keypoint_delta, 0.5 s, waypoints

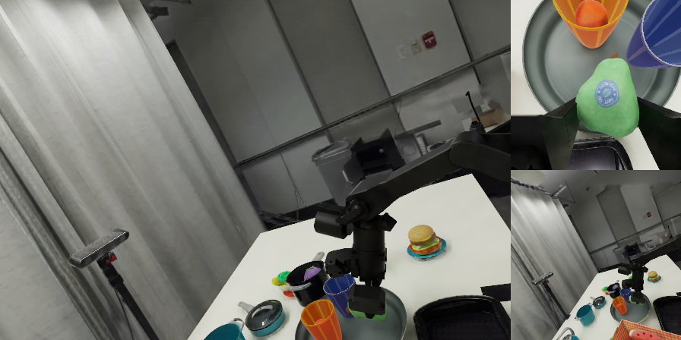R 45 452 610, -31 94 16, 42 -1 91, 51. Camera 530, -7 15 99, 90 44 0

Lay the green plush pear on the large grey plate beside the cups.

R497517502505501513497501488
